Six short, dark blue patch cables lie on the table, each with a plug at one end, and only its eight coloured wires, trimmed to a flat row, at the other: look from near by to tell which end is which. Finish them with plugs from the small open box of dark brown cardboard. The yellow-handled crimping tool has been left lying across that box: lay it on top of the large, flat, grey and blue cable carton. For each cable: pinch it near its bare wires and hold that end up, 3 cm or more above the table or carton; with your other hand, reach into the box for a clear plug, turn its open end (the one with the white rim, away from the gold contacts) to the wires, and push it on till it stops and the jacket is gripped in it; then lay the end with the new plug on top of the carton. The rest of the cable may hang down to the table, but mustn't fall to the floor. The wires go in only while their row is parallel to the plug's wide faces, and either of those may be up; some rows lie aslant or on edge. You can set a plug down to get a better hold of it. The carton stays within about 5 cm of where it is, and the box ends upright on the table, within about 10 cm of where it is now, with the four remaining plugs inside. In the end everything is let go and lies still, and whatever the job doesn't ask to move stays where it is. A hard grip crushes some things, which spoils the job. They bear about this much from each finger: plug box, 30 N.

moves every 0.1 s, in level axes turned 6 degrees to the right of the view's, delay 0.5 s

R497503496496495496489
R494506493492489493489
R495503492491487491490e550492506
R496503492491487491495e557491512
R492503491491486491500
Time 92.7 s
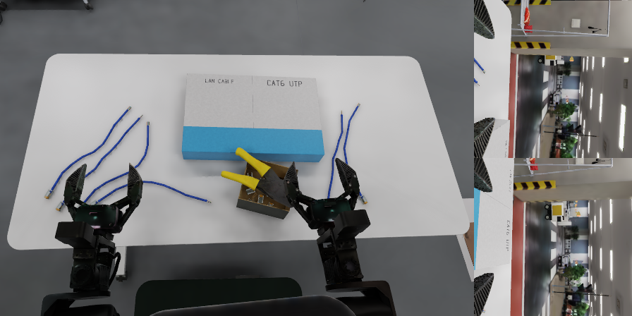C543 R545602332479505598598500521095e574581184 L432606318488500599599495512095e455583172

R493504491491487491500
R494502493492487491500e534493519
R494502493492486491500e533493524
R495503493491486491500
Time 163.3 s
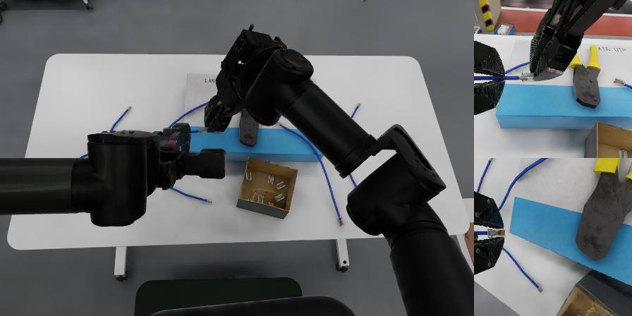C543 R482614342462590478539494408012e560549288 L473611338512571569511568428005e402534261

R493497498490496498490
R492496497490498496490
R491496496497502496490
R490495495504505497490
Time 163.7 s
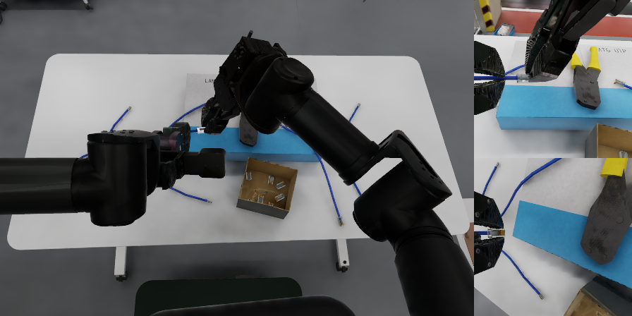C543 R481614341459590481540499408012e560550288 L473611338512571569511568428005e402534261

R490496495506502500490
R489496494504498504490 L502500499
R488495493502497505490 L503500499
R487495493500496504490 L504500499
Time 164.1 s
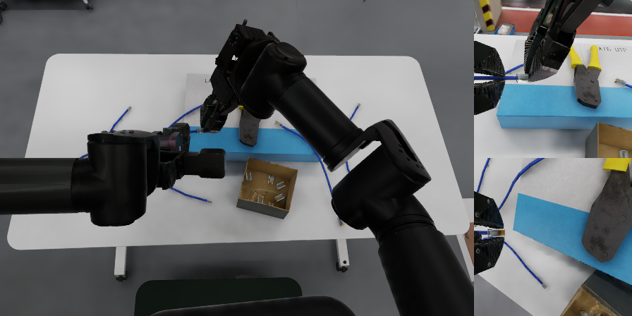C543 R480613341465589471540487410012e552546289 L472611338511571569511569428005e402534261

R500500500500500500490 L504500499
R500500500500500500490 L505500499
L505499499
R498500499 L504499499
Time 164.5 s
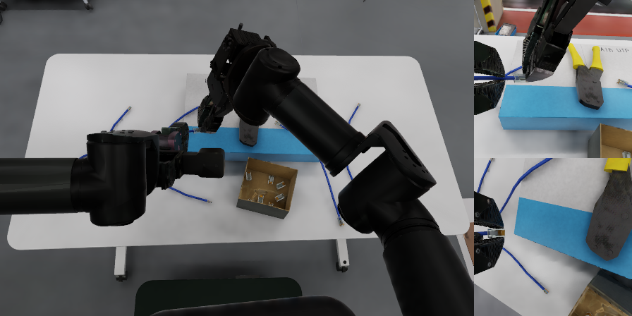C543 R479613341464591478538493408012e555548289 L471611338511571569511568428005e402534260

R498499499 L504499499
R498499499 L503499499
R498499499500500501514 L503499499
R498499499500500501510 L503499499
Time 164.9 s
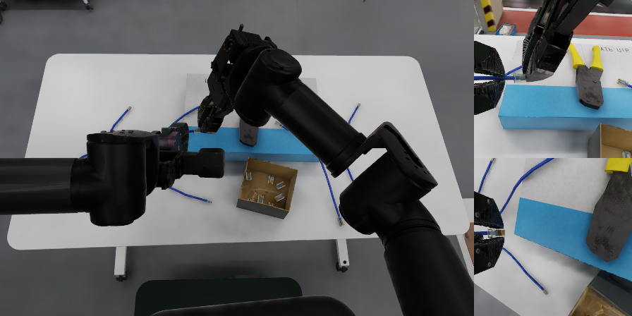C543 R479614341464591478539493408012e556548289 L472611338511571569511568428005e402534260

R497499500500500500508 L503500499
L498500501
L497500501
L498500501
L498500501
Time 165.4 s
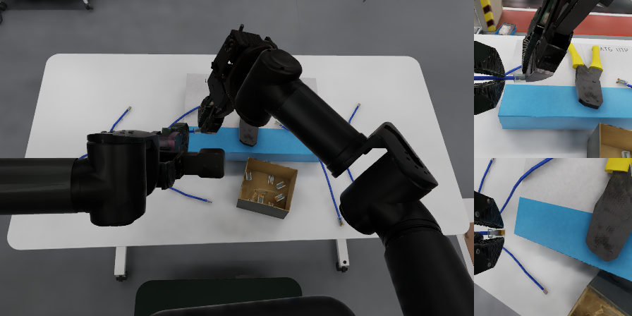C543 R478613341463590478539493408019e555548289 L473611338512571569511568428005e402534261

R504501500 L498500501
R506501499
R511499501
R515496504
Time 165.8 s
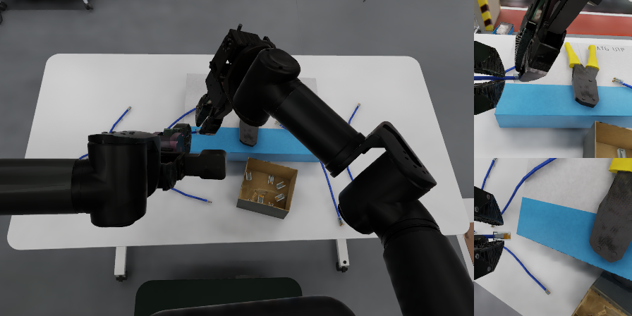C543 R478613341463590478539493408021e556548289 L473611338512571569511568428005e402534261

R524495510
R531495513
R524497510
R523502510501500500500 L504503508497500496497
R527507510501498499500 L508506515494499492497
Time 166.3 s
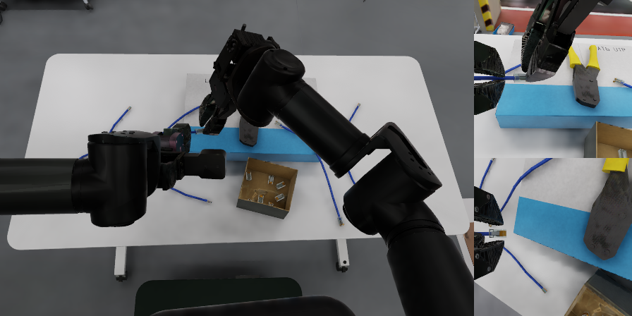C543 R482613342464591478539493408021e559548289 L473611338512571569511568428005e402534261

R535510513 L507504521493499491497
R523507508 L505502513496499494497
R523506509503497497500 L505502515497499494497
R528506511507493494500 L512506517494500491497
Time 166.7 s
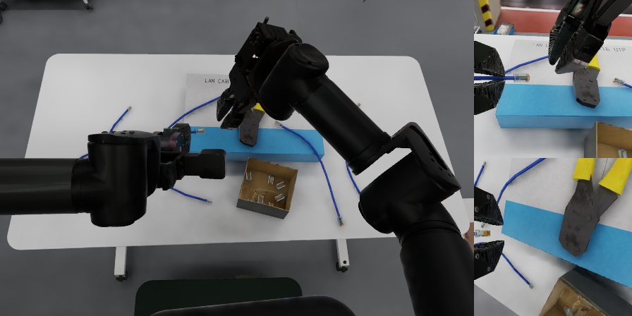C543 R491612346464591479540494408021e564547290 L474612338514573567512566426005e402534261

R534508514508494492500 L509506520493499491497
R533507513508493492500e512500499 L509506521492499490497
R534506513508492492500 L511508522492499489497
R530505511507494493500 L509507521494498491497
